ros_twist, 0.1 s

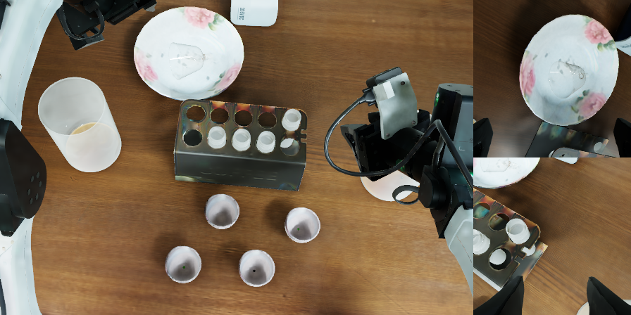R 340 -203 176, 65 37 -67, 47 -88 -3, 44. L 502 152 189, 32 -25 -91, 37 -86 36, 87. Camera 4 3 856, 38 -4 -92, 1 -100 4

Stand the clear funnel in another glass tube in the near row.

right_twist: {linear: {x: -0.034, y: -0.197, z: 0.067}, angular: {x: 0.29, y: -0.25, z: 0.06}}
right_gripper: {position: 0.046}
left_twist: {linear: {x: 0.027, y: -0.077, z: -0.086}, angular: {x: -0.60, y: 0.62, z: 1.60}}
left_gripper: {position: 0.088}
